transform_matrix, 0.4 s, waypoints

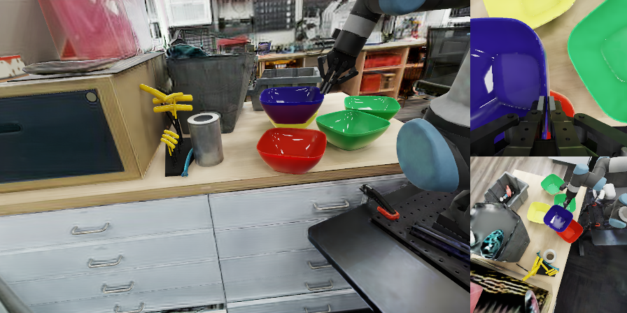R 463 21 211, 23 31 -92, -55 -74 -38, 3. Camera -99 562 397, 81 -32 -48, -40 -91 -8
matrix: 0.804 -0.549 0.231 0.463 -0.595 -0.742 0.308 0.021 0.002 -0.385 -0.923 0.211; gripper: 0.003

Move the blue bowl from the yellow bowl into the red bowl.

matrix: 0.713 -0.648 0.267 0.365 -0.701 -0.663 0.262 0.087 0.007 -0.374 -0.927 0.203; gripper: 0.000
